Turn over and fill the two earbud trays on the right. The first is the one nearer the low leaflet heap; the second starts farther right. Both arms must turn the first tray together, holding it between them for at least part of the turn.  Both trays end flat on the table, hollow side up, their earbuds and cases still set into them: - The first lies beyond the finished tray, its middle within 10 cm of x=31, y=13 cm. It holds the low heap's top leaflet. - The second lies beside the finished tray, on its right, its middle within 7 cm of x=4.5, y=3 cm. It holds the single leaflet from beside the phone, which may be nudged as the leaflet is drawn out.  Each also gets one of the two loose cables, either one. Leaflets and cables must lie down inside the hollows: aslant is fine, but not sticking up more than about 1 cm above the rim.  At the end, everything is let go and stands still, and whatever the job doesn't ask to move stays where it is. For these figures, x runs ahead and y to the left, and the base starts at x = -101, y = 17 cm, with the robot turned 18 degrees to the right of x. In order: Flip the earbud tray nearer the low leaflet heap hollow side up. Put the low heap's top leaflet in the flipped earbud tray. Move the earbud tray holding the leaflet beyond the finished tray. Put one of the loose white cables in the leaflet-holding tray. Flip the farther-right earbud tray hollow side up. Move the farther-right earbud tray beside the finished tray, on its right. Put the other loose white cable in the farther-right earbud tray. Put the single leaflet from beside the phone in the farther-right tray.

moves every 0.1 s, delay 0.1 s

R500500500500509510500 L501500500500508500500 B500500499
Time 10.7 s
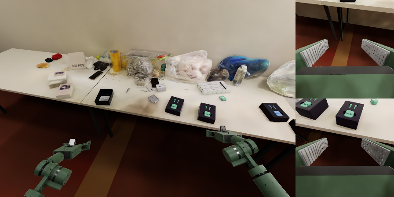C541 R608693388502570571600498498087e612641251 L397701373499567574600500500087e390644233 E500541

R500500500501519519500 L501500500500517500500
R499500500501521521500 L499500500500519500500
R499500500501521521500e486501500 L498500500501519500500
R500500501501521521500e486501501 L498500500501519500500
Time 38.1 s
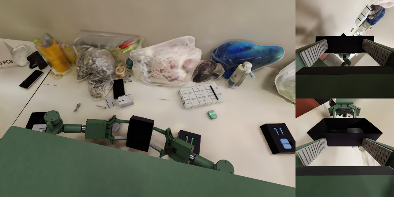C558 R505681309420530552517429568089e597633195 L481681315595530507518429568089e410634239 E512558

R500508503483505498500 L500509502487495510500
R500509503482505498500 L500510503486496510500
R500509504483505498500 L501510504486496510500
R500510504483504498500 L501511504486497511500
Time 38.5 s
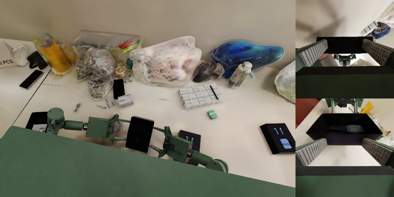C558 R506685309425547547521449583089e587631196 L480685316588547506522449583089e414633239 E512558

R499511504482503499500 L501511504485498510500
R499511505482502500500 L501511504485498509500
R499505504491501500500 L501506503492499505500
R500506504492501501500 L502506503492500504500
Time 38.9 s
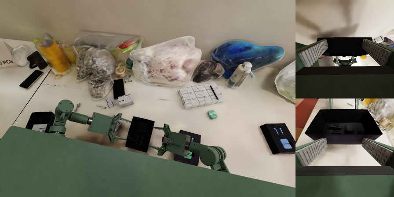C558 R506690311428559537524471593089e580632205 L480690318581559498524471593089e418634246 E512558

R500512502485501502500 L501511502486500506500
R500507503489500501500 L501507504490500504500
R499506504491500501500 L502508504491500503500
R499511503488500503500 L501512502488500504500
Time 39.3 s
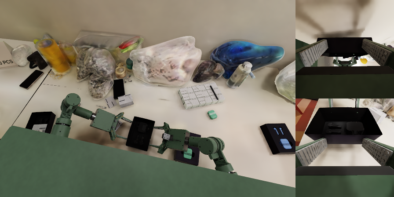C558 R507694311428563527526488596089e579632213 L480694318576563488525488596089e419635255 E512558

R499510503489500503500 L501510503489500504500
R500507502495500501500 L501507503495500502500
R500506501 L501506501
R505503499 L495504501
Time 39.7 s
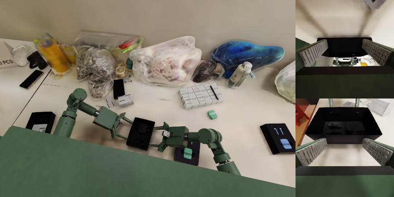C558 R507699312426564520526500597089e580632220 L480699319573565480526500597089e419634262 E512558

R511501497 L489501503
R511501497 L489500504
R506494498 L495494502
R503488499 L498488500
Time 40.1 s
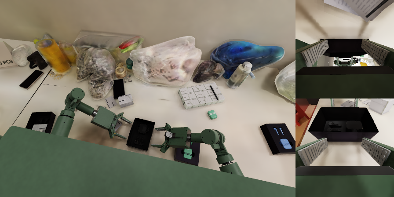C558 R510698311426564520526500597087e582633220 L477698320574565480526500597087e417635263 E512558

R503487500 L499487500
R503487500 L499487501
R503487499 L499487501
R503487499 L500487501
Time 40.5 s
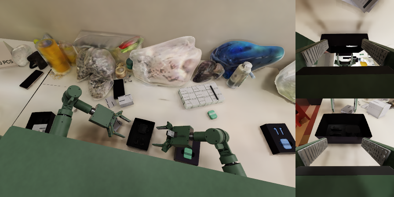C558 R511693311426564520526500597087e582633219 L476693320574565480526500597087e418634263 E512558

R503487499 L500487501
R501492500 L499491501
R504493499 L500493500
R508491498 L500491500
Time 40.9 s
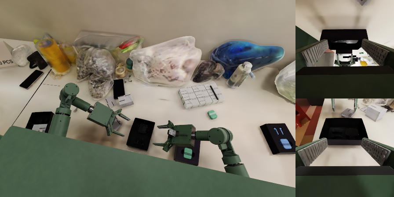C558 R512688311426564520526500597087e582633218 L476688320574565480526500597087e419634264 E512558

R509490498 L500490500
R509490498 L500490501
R509491498 L500490501
R510491497 L500490500
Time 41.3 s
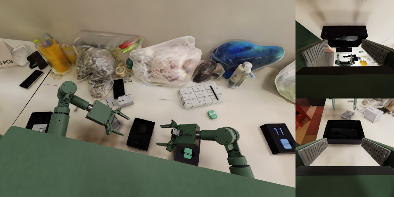C558 R516684310426564520526500597087e583633217 L476684320574565480526500597087e420634264 E512558

R509491498 L501491500
R504495499 L501495501
hold
hold
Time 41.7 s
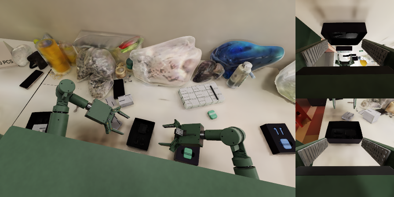C558 R519681309426564520526500597087e584634217 L476681320574565480526500597087e421634264 E512558

hold
R514504497e508502499
R549511487498499500500e526506494
R584512477e544507488
R601504475501499499500e553505483
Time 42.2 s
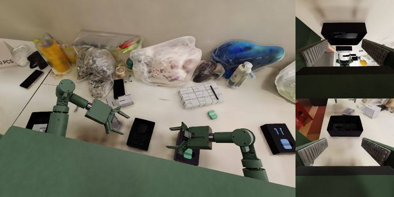C558 R533683304425564518524502597087e591635215 L476681320574565480526500597087e421634264 E512558

R590496477503499498500e548502484
R561493485503499498500e532499489
R524497494e513500496
R505500500
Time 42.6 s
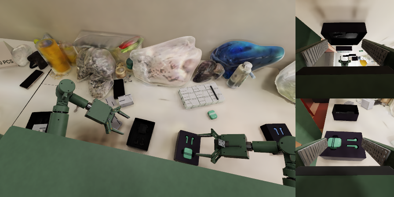C558 R564682296426565518523498597087e608636209 L476681320574565480526500597087e421634264 E512558

hold
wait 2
R511505497500500501500e507500497
R533513491498502501500e519498493
R538513490498503501500e521497493
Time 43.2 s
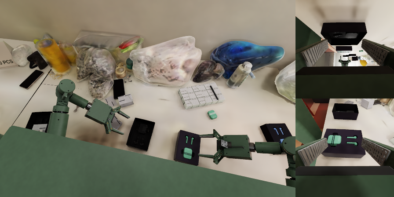C558 R569684295426564518523499597087e610635209 L476681320574565480526500597087e421634264 E512558

R520507495e511499496
R504502499
hold
hold
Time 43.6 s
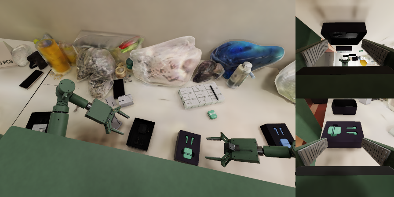C558 R576686294425564519525500597087e615635207 L476681320574565480526500597087e420634265 E512558

hold
L498503499501501501500e499500500
L494509497503505506500e497501503
L489517496505511513500e495501508
L483521498508515518500e494501511
L477522503511517521500e494501512
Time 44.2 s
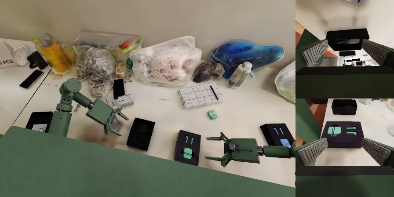C558 R576686294425564519525500597087e615635207 L472686319561575476537499593087e419634267 E512558

L472519508513518523500e493501513
L470513515515518524500e493500513
L472506520516517522500e494500512
L475499523516516520500e495500512
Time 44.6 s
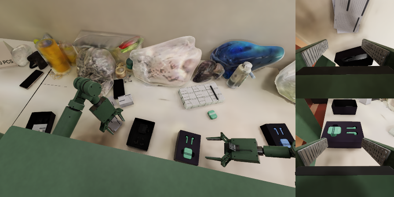C558 R576686294425564519525500597087e615635207 L460693324525595483561499580087e416634272 E512558

L481495522514514517500e496499510
L487493518511510512500e497499508
L493495511507506507500e498500504
L497498504503502503500e500500501
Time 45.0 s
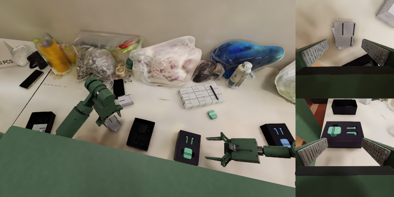C558 R576686294425564519525500597087e615635207 L452691332501600499574500568087e415634276 E512558

hold
hold
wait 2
L499510501e497501499
L497528503e491502495
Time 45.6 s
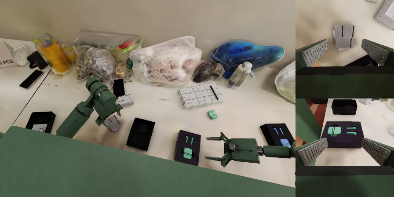C558 R576686294425564519525500597087e615635207 L452692333500600501574500567087e414634275 E512558

L495532502e490503494
L496516500e495501497
L499503499
hold
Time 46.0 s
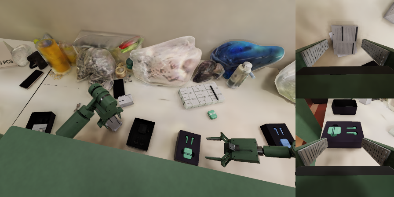C558 R576686294425564519525500597087e615635207 L451700334499600500574500567087e412635274 E512558

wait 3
L500500500500501500495
L500500500500501500495
L500500500500500500493
L500500500500500500493
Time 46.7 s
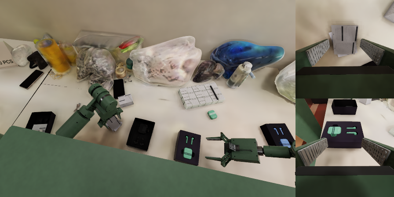C558 R576686294425564519525500597087e615635207 L451700334499600500575500566081e411635274 E512558

L500500500500500500493
L500500500500500500493
L500500500500500500493
L500500500500500500493
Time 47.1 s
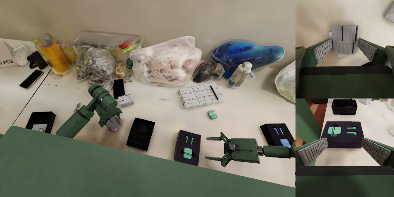C558 R576686294425564519525500597087e615635207 L451700334499600500575500566070e412635274 E512558

L500501500500500500493
L500501500500500500493
L500500500500500500495
L500500500500500500495
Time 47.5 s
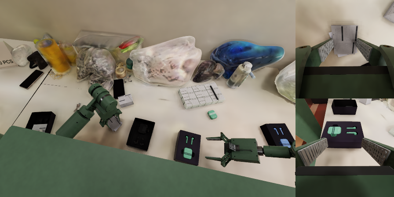C558 R576686294425564519525500597087e615635207 L451700334499600500575500566063e412635274 E512558

L500494500499500500507
L500488500
L500486501
L500487501
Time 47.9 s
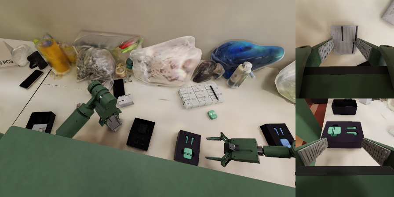C558 R576686294425564519525500597087e615635207 L450697333499600499575501567063e412634275 E512558

L501486501
L501486501
L501488501
L501494500
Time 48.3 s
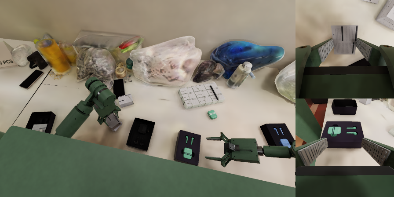C558 R576686294425564519525500597087e615635207 L450691334499600499575501566063e414634277 E512558

hold
hold
hold
L502500500e500500499
L507500499500498499500e502500500
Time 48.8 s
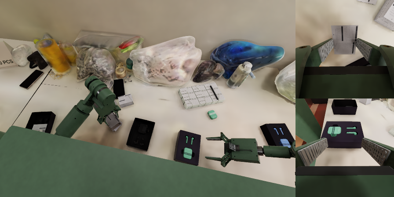C558 R576686294425564519525500597087e615635207 L451690334499600500575501566063e414634277 E512558

L515499497500495499500e504499502
L522499495499493499500e508498505
L527498494499492499500e510497506
L532496493499491499500e512496507
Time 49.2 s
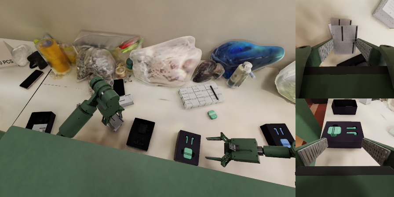C558 R576686294425564519525500597087e615635207 L458690332501600499569500573063e417633278 E512558

L534496492499490499500e514495508
L535495490500489500500e515495508
L535494489500489500500e515494509
L534494489499488500500e516493509
